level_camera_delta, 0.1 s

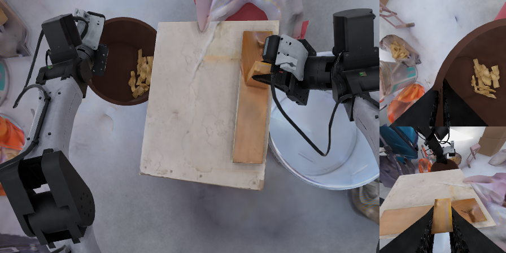R 12 772 181, -87 47 16, 22 8 97, 21. L -383 903 283, -22 85 47, 92 34 -19, 6. Camera 1300, -15 98 10, 99 16 0

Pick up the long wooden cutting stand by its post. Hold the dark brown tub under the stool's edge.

R506503490498501495479 L500500500500500500494
